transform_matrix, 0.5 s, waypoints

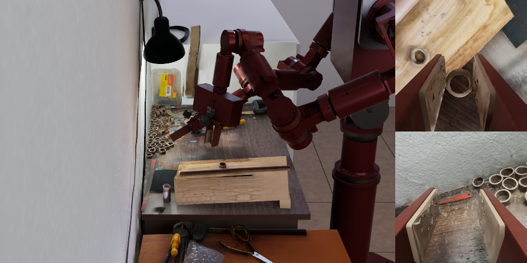R 552 -38 79, 85 14 -50, -5 -93 -36, 29. L 445 139 146, 14 3 -99, 69 -72 7, 19. Camera 477 1779 890, 0 -92 -40, -100 0 0
right matrix: 0.517 -0.051 0.855 0.552 -0.331 -0.932 0.145 -0.038 0.790 -0.358 -0.499 0.079; gripper: 0.029
left matrix: 0.712 0.688 0.139 0.445 0.691 -0.722 0.033 0.139 0.123 0.072 -0.990 0.146; gripper: 0.019

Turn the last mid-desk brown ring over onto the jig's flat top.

right matrix: 0.414 0.002 0.910 0.592 -0.016 -1.000 0.010 -0.042 0.910 -0.019 -0.414 0.052; gripper: 0.027
left matrix: 0.776 0.395 0.492 0.454 0.361 -0.917 0.167 0.164 0.518 0.048 -0.854 0.147; gripper: 0.006
